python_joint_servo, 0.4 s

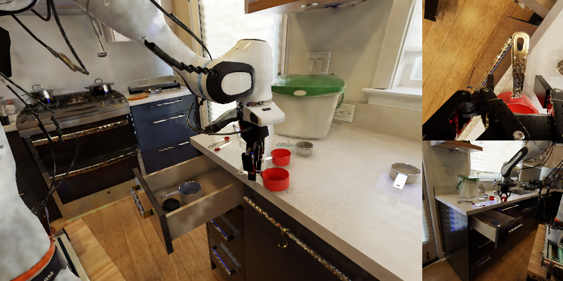R joints -5 8 -16 -125 2 134 51, 515 -201 33, 0 -1 -100, 96 28 -1, 51. Camera 80 -479 372, 64 65 -41, 69 -72 -8
arm.servo_j([-0.090, 0.135, -0.282, -2.186, 0.040, 2.341, 0.883])
arm.gripper.move(0.051)

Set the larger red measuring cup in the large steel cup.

arm.servo_j([-0.093, 0.160, -0.278, -2.168, 0.067, 2.343, 0.877])
arm.gripper.move(0.050)
